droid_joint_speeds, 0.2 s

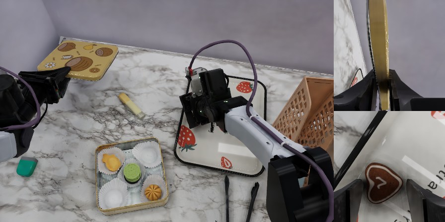R joints 28 137 108 -21 -3 -6, 507 -17 22, 52 36 -78, 57 -82 0, 57. L joints 15 94 45 38 15 -88, 471 358 190, 98 1 -20, 20 1 98, 12. Camera 49 -7 752, 53 10 -84, 19 -98 0

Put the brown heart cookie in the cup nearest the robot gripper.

[0.00, 0.00, 0.00, 0.00, 0.00, 0.00, 0.32, 0.00, 0.00, 0.00, 0.00, 0.00, 0.00, 1.00]
